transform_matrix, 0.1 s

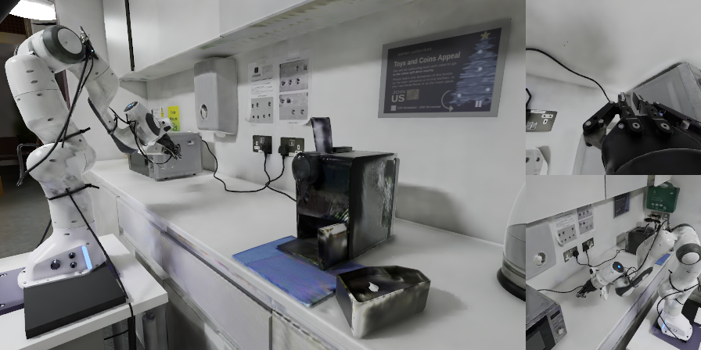R 488 332 149, 67 28 -69, -42 91 -4, 23. Camera -94 -1029 327, 63 76 -19, 77 -64 0
matrix: -0.612 -0.420 0.670 0.488 -0.316 0.906 0.280 0.332 -0.725 -0.041 -0.687 0.149; gripper: 0.023

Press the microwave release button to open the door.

matrix: -0.592 -0.443 0.673 0.428 -0.353 0.894 0.278 0.395 -0.725 -0.073 -0.685 0.133; gripper: 0.015
